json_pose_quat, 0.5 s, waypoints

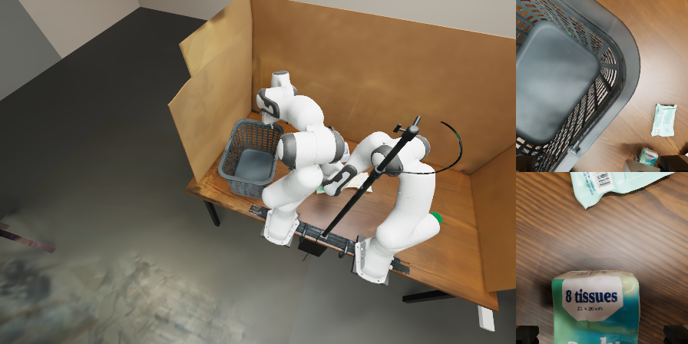R 286 97 35, -1 -3 -100, 45 -89 2, 77. L 370 420 379, -13 -13 -98, 70 -71 0, 77. Camera -515 193 1300, 50 20 -84, 37 -93 0
{"right": {"position": [0.286, 0.097, 0.035], "rotation": [0.012, 0.973, 0.229, -0.010], "gripper": 0.077}, "left": {"position": [0.370, 0.420, 0.379], "rotation": [0.034, 0.921, 0.379, -0.086], "gripper": 0.077}}

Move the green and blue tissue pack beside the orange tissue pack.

{"right": {"position": [0.288, 0.101, 0.018], "rotation": [0.002, 0.973, 0.229, -0.001], "gripper": 0.078}, "left": {"gripper": 0.078}}
